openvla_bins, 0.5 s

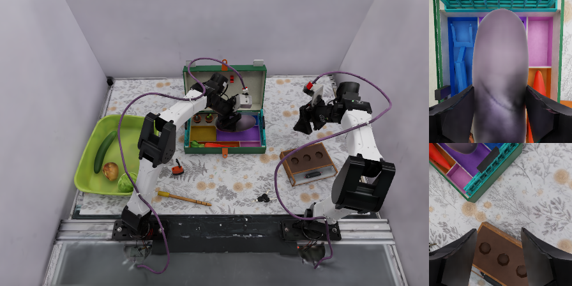R 316 -75 947, -57 -9 82, 72 -54 44, 54. L 84 -87 1067, 73 35 59, 0 86 -51, 59. Camera 972, -3 -51 -86

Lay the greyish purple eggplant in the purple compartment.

128 128 128 128 128 128 148 135 138 139 127 129 128 49
